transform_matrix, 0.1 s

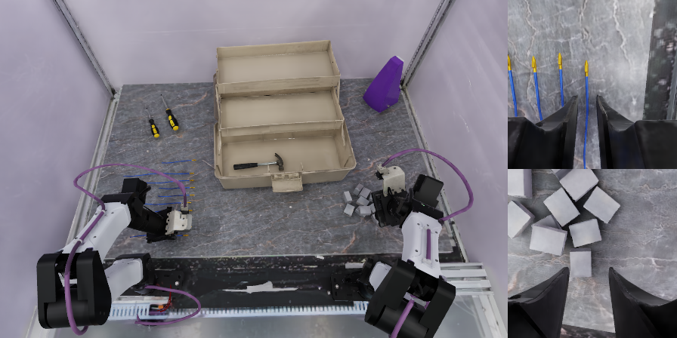R 207 -370 55, 57 10 -81, 29 -95 8, 42. L 139 246 27, 6 -58 -81, -100 -4 -4, 17. Camera -166 -18 943, 50 3 -86, 2 -100 -2
right matrix: 0.767 0.293 0.571 0.207 0.286 -0.953 0.104 -0.370 0.575 0.083 -0.814 0.055; gripper: 0.042
left matrix: 0.012 -0.998 0.056 0.139 -0.815 -0.042 -0.578 0.246 0.580 -0.039 -0.814 0.027; gripper: 0.017

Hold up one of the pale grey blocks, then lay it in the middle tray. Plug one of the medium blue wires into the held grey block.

right matrix: 0.763 0.317 0.563 0.203 0.290 -0.947 0.140 -0.364 0.577 0.056 -0.815 0.047; gripper: 0.041
left matrix: 0.029 -0.998 0.047 0.139 -0.813 -0.051 -0.580 0.246 0.581 -0.022 -0.813 0.022; gripper: 0.016
